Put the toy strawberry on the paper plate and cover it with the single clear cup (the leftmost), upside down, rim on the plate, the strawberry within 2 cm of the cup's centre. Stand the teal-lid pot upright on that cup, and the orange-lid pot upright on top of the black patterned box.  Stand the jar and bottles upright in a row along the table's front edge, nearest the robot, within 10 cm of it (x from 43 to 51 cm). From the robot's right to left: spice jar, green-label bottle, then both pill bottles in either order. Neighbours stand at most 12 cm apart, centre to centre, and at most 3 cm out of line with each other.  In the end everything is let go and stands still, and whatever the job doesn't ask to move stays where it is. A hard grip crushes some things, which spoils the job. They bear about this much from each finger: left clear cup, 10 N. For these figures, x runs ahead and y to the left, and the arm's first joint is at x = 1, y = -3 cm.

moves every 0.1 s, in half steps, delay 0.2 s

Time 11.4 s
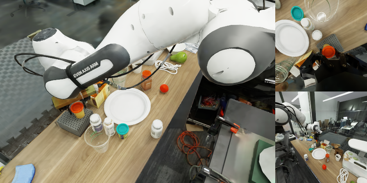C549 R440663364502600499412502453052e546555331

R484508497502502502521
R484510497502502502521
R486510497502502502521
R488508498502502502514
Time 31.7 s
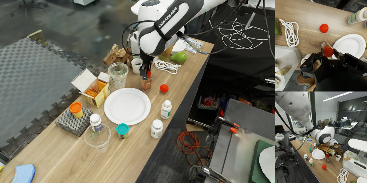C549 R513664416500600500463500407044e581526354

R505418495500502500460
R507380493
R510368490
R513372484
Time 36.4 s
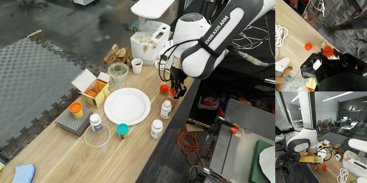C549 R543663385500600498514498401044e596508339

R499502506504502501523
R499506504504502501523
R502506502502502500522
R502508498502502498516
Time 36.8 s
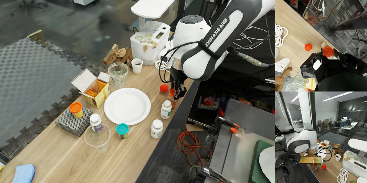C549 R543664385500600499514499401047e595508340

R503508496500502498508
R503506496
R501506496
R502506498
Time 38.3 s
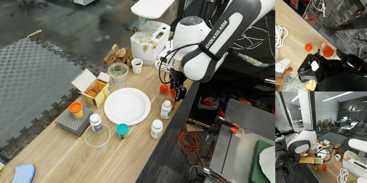C549 R543665386500600500513500401066e595508340

R496430532498518500515
R494444538496530499506
R490472549496542499500
R486496558494548499500
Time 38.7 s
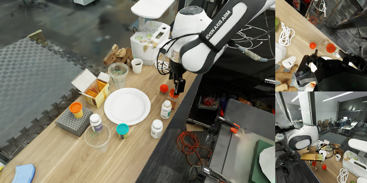C549 R541657390500600502509502400083e597506337

R484516570494552499500
R478532577492552498500
R475546570492550500500
R473554562492548500500
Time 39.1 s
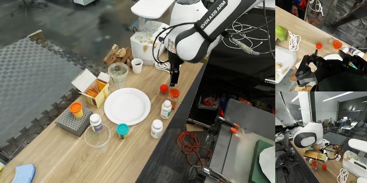C549 R539654400500600503486503401083e597508339

R477562540494534499500
R480566527494520499500
R483548511494510499500
R487530505496506501500
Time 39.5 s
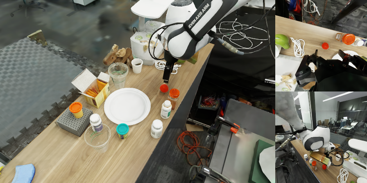C549 R538662409500600502465502406083e592514347

R489512504
R491500502
R492496500
R494496499
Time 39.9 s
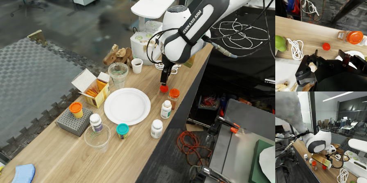C549 R537667410501600501463501407083e589518351

R495498497
R497500495
R499500496
hold
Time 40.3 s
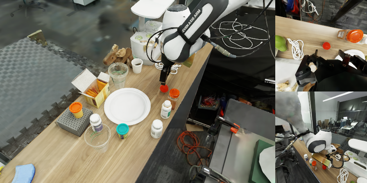C549 R536666411500600501462501408083e589518351

hold
hold
hold
R502522498
R503544496
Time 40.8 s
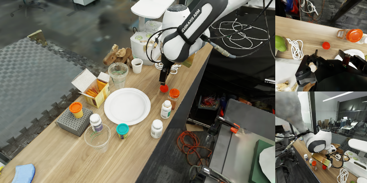C549 R535666411500600500461500408083e589518351

R502566498
R500580502
R496584507
R496582511
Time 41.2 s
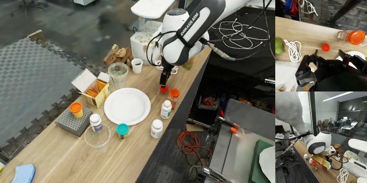C549 R536671409501600499462499408083e587520353

R495558513
R495534515
R495514515
R495502515506498501500
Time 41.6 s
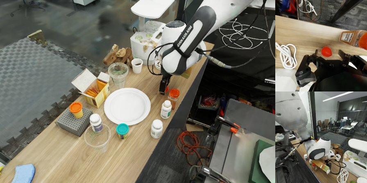C549 R537682408501600498461498408083e584526357

R496498509504498501460
R499500504504498501460
R502500500502500498460
R502502498500500498460
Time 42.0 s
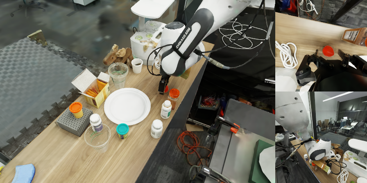C549 R535683410500600500462500407076e583528358

R503502496500502500460
R503502496500502500460
R503500496500502500460
R503500496500502500461
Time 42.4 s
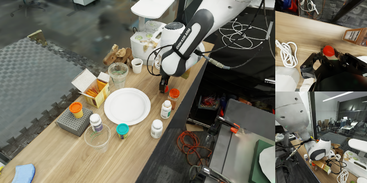C549 R536683411500600500463500407043e583528358

R503480495500502500461
R506460493500502500461
R506440493
R506422489
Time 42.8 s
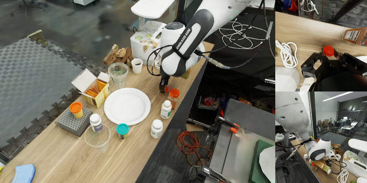C549 R535683411500600501462501407040e583528358

R509432486
R512448482
R510466480
R511480478
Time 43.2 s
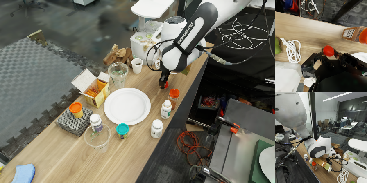C549 R535676412499600502462502407040e585524355

R508486483
R502490488
R501494496
hold
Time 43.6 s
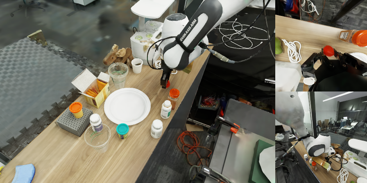C549 R536673410501600501462501407040e586521353

hold
hold
R498502502
R496502501
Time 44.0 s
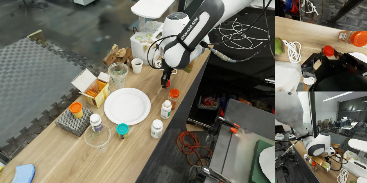C549 R537673409501600501462501408040e587521353

R496502501
R498502502
hold
R498502502
R498502502
R498502502
R498502502
R498502502
R498502502
R498502502
R498502502
R497502504
R497502504
R481498494
R462496484
R429488467
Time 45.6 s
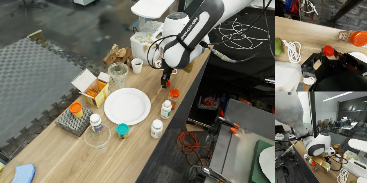C549 R536673409500600500462500408040e587521353

R403484454
R383480443
R376478440
R374478439
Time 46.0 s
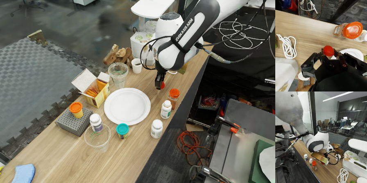C549 R527671404500600500464500407040e584521350

R377480444500506498490
R378486446500506498490
R378492448500506498490
R402530461500506498490
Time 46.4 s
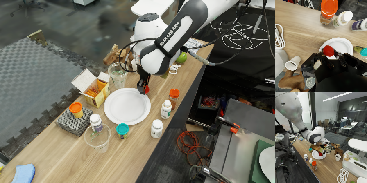C549 R507666394499600500465500406040e577521345

R426566475500506498490
R460588494500506498490
R482596509500506498490
R492584519502506498490
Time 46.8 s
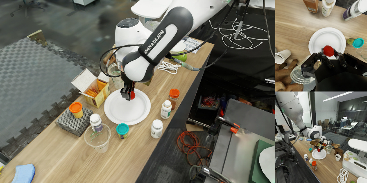C549 R493668385500600499465499406040e570526343

R494568521504506501490
R492542521506506501490
R492522521506506501490
R492508519506506501490
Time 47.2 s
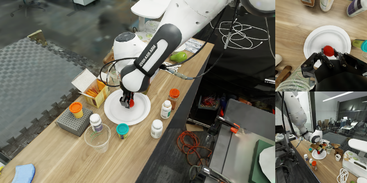C549 R492680384501600498464498407040e565533346

R494502517506504501490
R497506516506504501524
R499512514506504501524
R499512514506504501523
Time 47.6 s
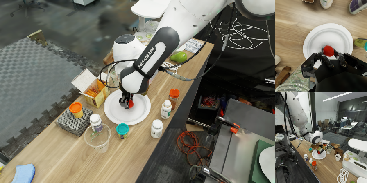C549 R491682385501600498464498407040e565535347

R500510512506502499517
R500508512504502499509
R500506510
R500504510
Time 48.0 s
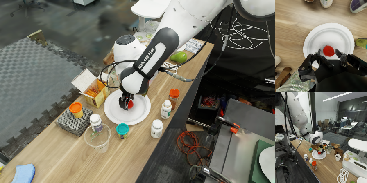C549 R491682386500600498463498407062e564536347

R500504510
R500504508
R499504506
hold
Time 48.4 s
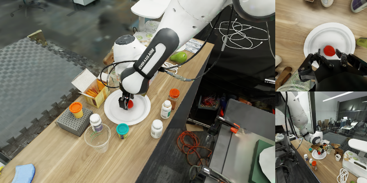C549 R491683386501600499462499407063e564536347

hold
hold
hold
hold
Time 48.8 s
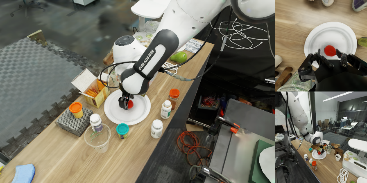C549 R491683387501600500462500407063e564536347

hold
R502478498
R502458498
R513424484500500500507
R527394467500500500507
R559388432498500498505
R588394400
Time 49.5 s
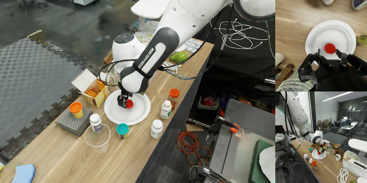C549 R490679388499600501462501407067e565534346

R609410375495500495500
R622424364
R624432362
R624436364
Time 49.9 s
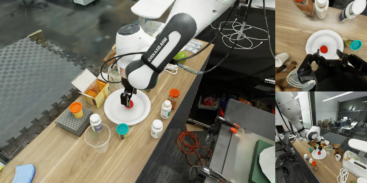C549 R496667379500600501462501407070e572522339

R623440368
R620442374
R601462396
R584480417
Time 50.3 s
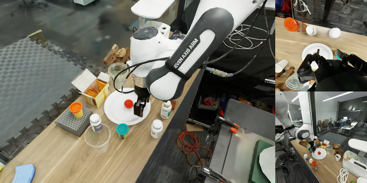C549 R509661361501600500463501407070e581511331

R560490445
R542494466
R529494479
R521490486
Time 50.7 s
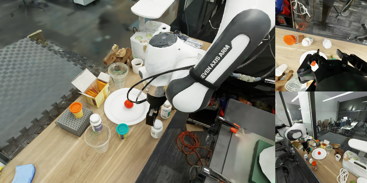C549 R519659351501600501463501407070e587506324

R519490488
R517490489
R512492492
R509494498
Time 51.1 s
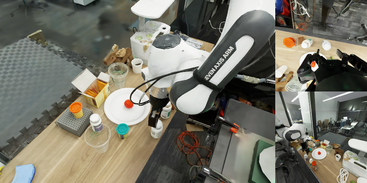C549 R520659350501600500462501407070e588505324

R504498501
hold
R497502504
R498504502
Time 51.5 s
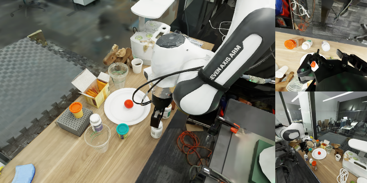C549 R522657349501600500461500408070e590504323

R498504502
R496504501
R496504501
R496504501
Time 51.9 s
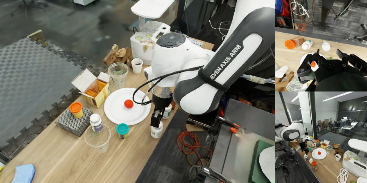C549 R522657349501600500462500408070e590504323

R496504501
R496504501
R496504501
R496504501
R496502501
R496502501
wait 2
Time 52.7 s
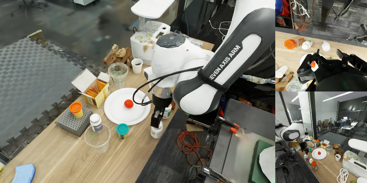C549 R522658349501600500462500407070e590504323

hold
hold
hold
hold
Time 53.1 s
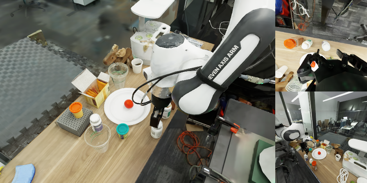C549 R521658349500600500462500407070e589504323

R500514500
R500530500
R498548502
R497560504
R497564505
R496562507
R497544505
